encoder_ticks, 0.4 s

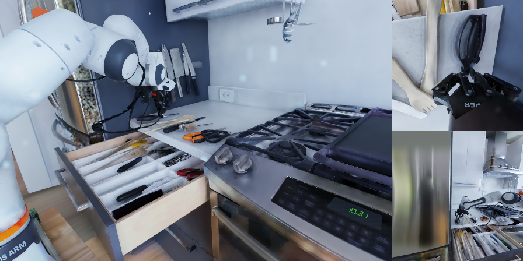R joints 9 54 34 -68 -25 134 57, 707 445 18, 18 27 -95, 28 91 31, 24. Camera 50 -499 318, 66 67 -34, 70 -71 -6
2146,2666,2434,1275,1763,3569,2693,24

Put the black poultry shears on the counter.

2141,2672,2435,1283,1764,3582,2672,0
